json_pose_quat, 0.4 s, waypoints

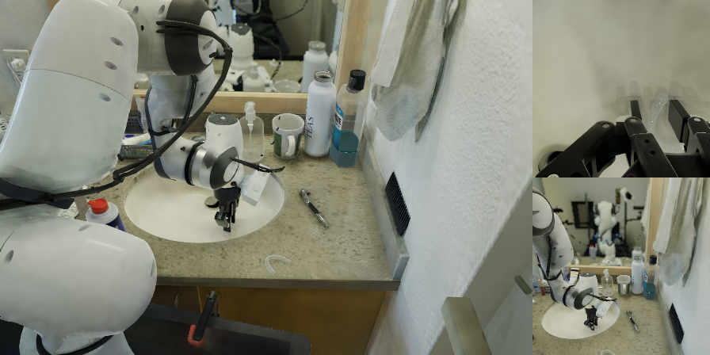R 542 -33 -113, -1 0 -100, -100 8 1, 32. Camera -206 -287 714, 75 15 -64, 21 -98 1
{"arm": {"position": [0.542, -0.033, -0.113], "rotation": [0.003, 0.680, -0.733, -0.002], "gripper": 0.032}}

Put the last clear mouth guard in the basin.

{"arm": {"position": [0.496, -0.079, 0.015], "rotation": [0.001, 0.673, -0.739, -0.004]}}
